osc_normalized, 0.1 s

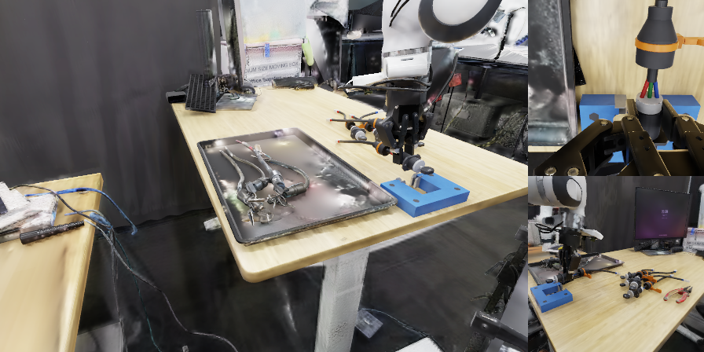R 442 -74 66, -18 4 -98, -33 -94 3, 27. Camera 206 534 346, 66 -58 -48, -67 -74 -3

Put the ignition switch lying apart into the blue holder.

[-0.001, 0.000, -0.017, 0.000, 0.000, 0.000, 1.00]
